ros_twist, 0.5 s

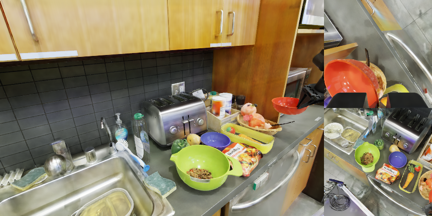R 304 -208 208, 32 -29 -90, -71 56 -43, 4. Camera 79 613 469, 80 -49 -34, -54 -84 -7

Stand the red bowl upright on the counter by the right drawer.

twist: {linear: {x: 0.023, y: -0.277, z: -0.074}, angular: {x: 0.01, y: 0.01, z: -0.38}}
gripper: {position: 0.000}
